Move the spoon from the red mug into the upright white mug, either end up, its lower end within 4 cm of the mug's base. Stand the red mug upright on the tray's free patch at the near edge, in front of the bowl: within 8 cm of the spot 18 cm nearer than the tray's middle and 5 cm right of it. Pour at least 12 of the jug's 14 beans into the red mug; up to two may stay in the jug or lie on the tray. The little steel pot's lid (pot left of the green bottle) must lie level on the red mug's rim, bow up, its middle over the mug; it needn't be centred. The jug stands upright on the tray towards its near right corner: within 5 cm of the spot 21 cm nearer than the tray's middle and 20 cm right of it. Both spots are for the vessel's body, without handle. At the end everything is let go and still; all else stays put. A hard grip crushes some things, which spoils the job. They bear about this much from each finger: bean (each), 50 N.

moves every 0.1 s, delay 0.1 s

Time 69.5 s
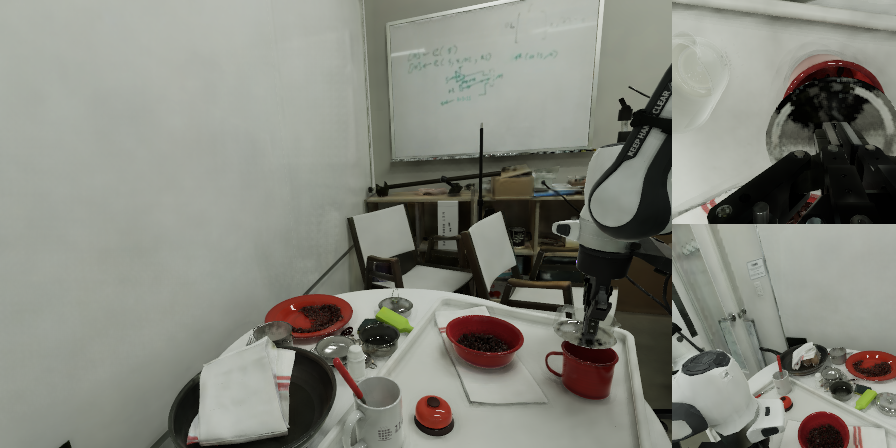C514 R613602402494600504453500412003e643447338

R505512490
R505511491
R505510492
R504510493
R503510494
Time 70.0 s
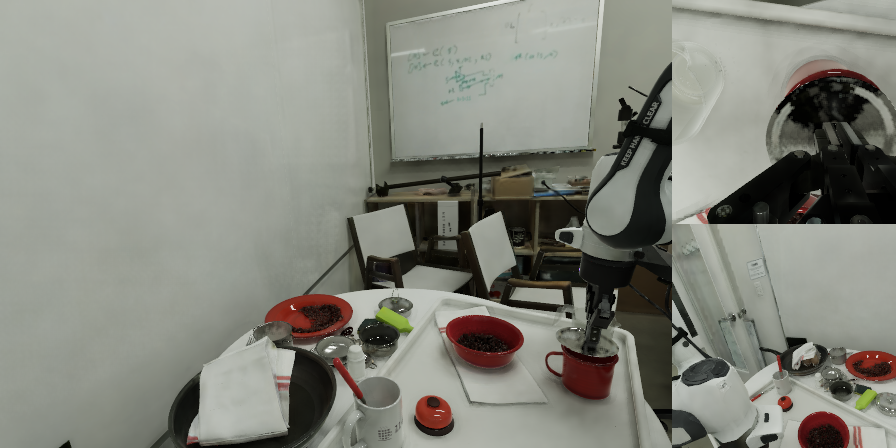C514 R614605401494600504453500412003e641448341

R503509494
R502506495
R502503496
R501501496
R501500496
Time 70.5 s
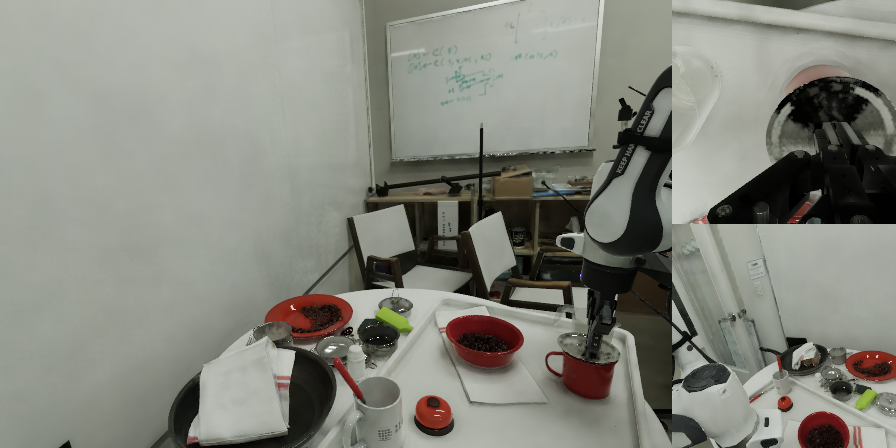C514 R614608401494600504453500412003e640449342

R501500496
R502500496
R502500497
R502500497
R502500497
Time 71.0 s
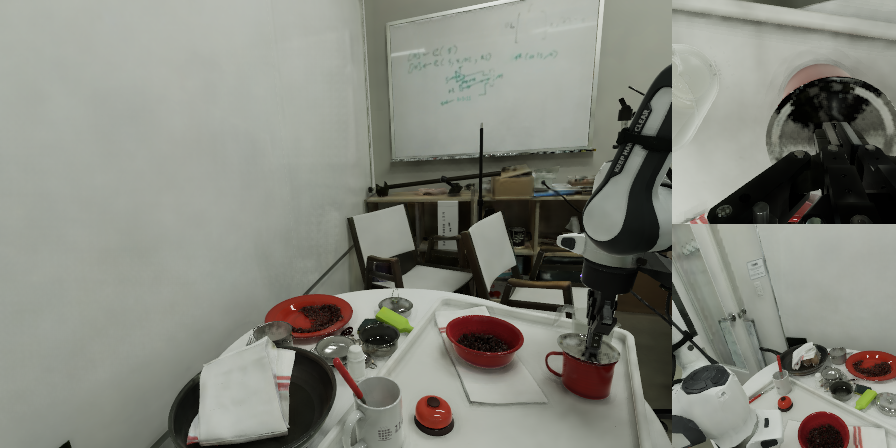C514 R614608400493600503454500411003e640449343

R501500497
R501499498
hold
hold
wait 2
R500499500500501501527
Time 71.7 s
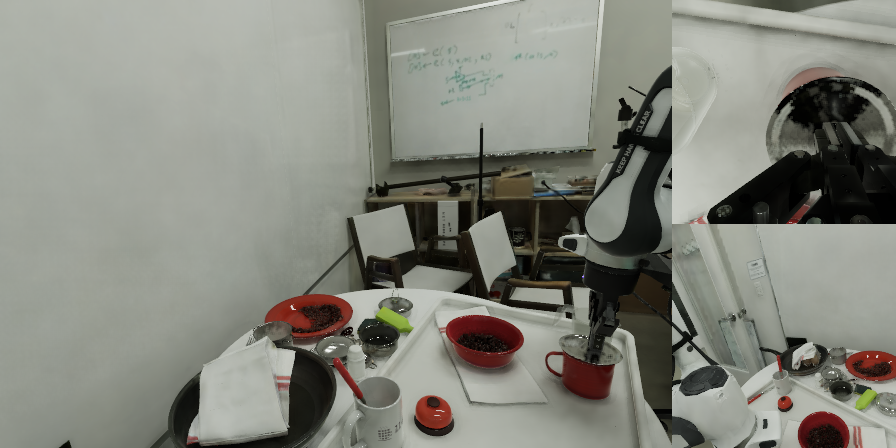C514 R615608400493600503454500411003e640449343

R500499500500501501527
R500499500500501500525
R500499499500500500516
R500493499500500500515
R500488499500500500507
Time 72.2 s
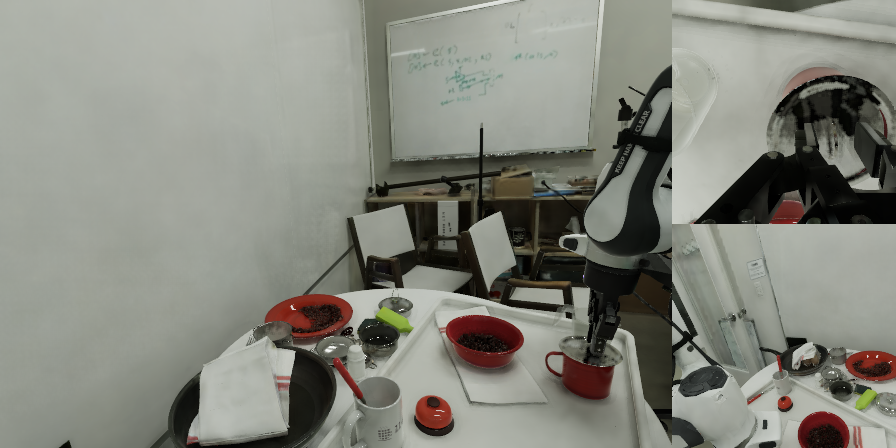C514 R615608400493600503453500412031e641449342

R500471499500500500526
R500457498499500500520
R500445495498501500537
R500438493498502500529
R501447491498502500527
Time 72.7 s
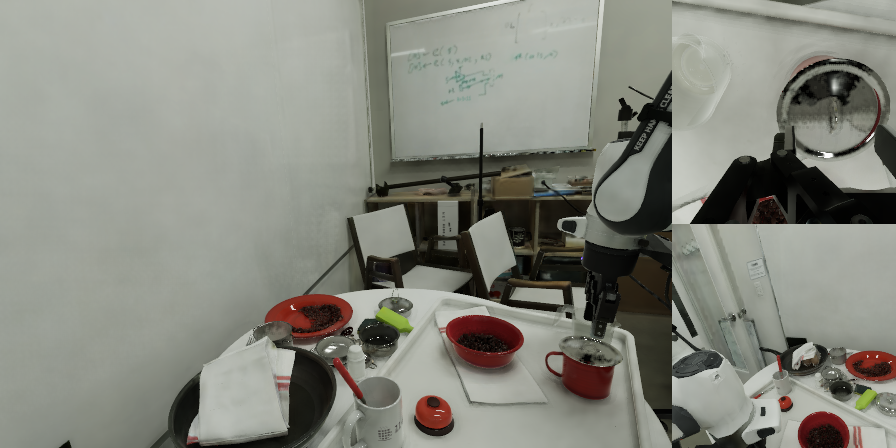C514 R614600402493600504455501411057e645445336

R502459491499502500519
R503477491499502499510
R504490492498502498500
R504498494498502498500
R504500496498502498500
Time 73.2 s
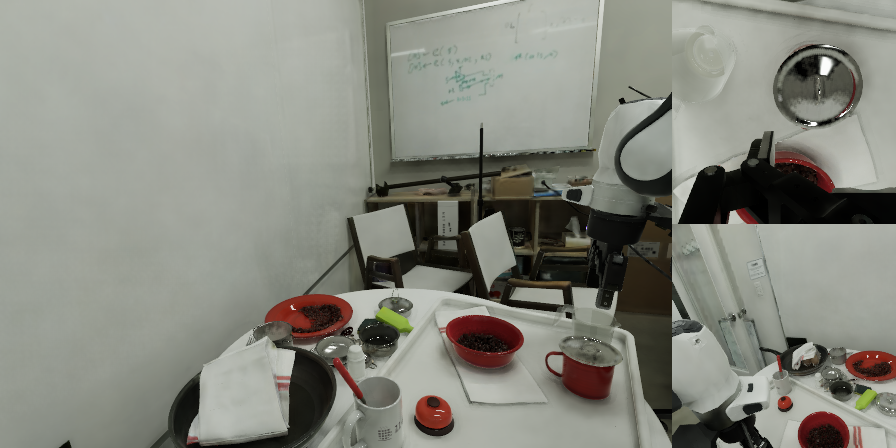C514 R613585400491599505455500411084e656441323

R504500498498502498500
R503500498498502498500
R502500499
hold
R499498501
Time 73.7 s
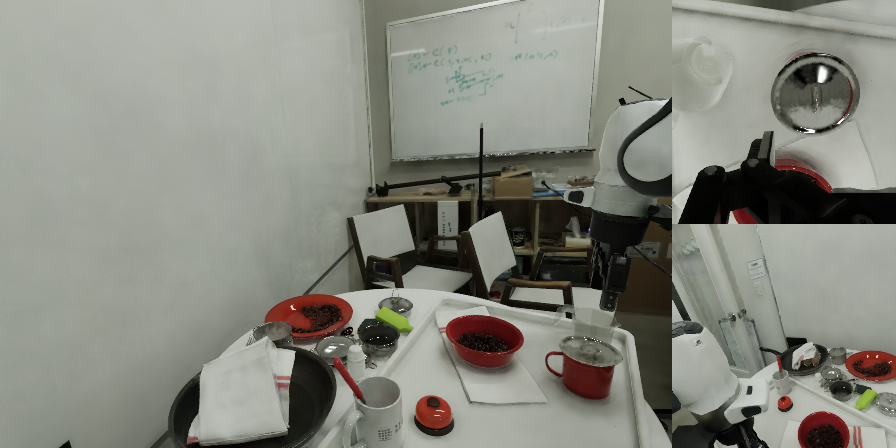C514 R615586399492600503454499411084e656441323

R499498502
R499498502
R499499502
hold
hold
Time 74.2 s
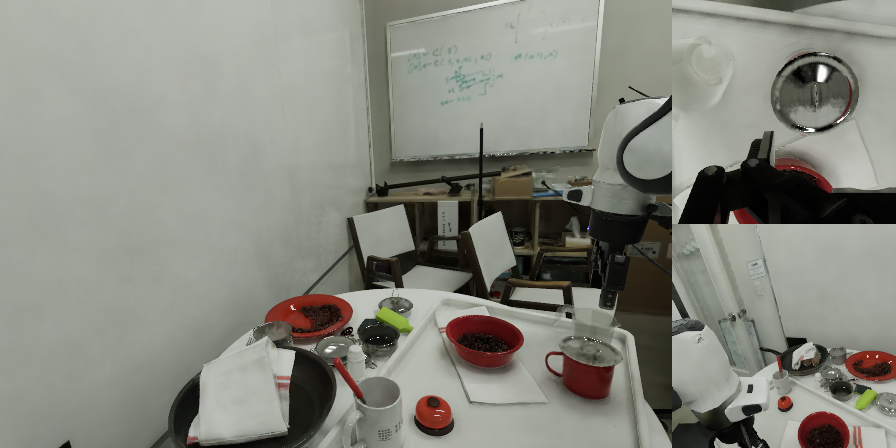C514 R614585399492600503453499412084e656441323

hold
hold
hold
hold
hold
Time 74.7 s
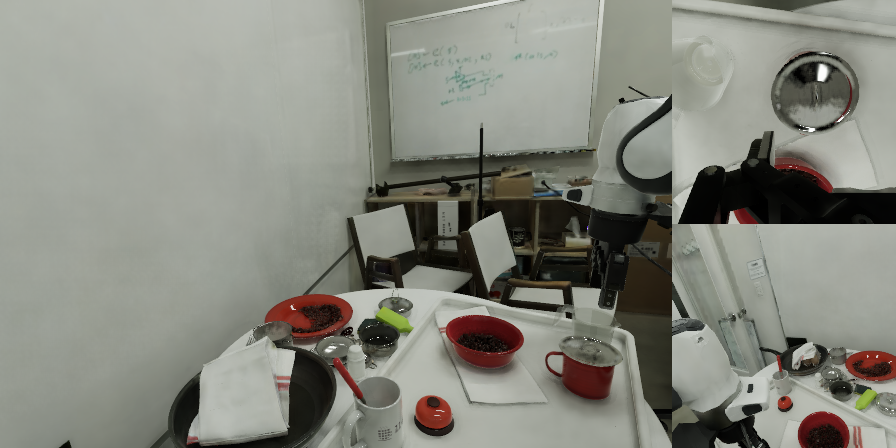C514 R614585400492600503453499412084e656441323

hold
hold
hold
hold
hold
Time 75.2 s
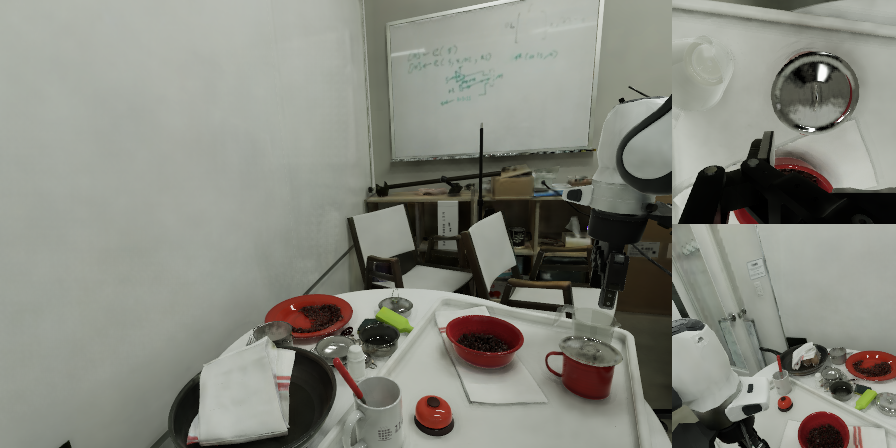C514 R614585400492600503453499412084e656441323

hold
hold
hold
hold
hold
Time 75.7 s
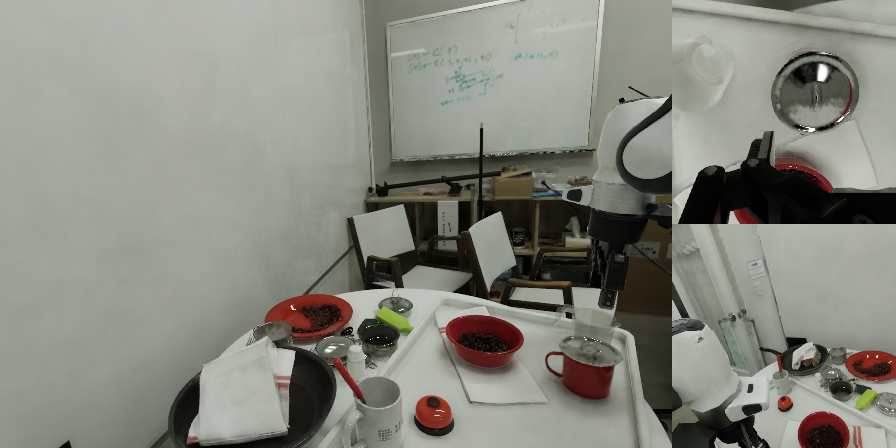C514 R614585400492600503453499412084e656441323

done
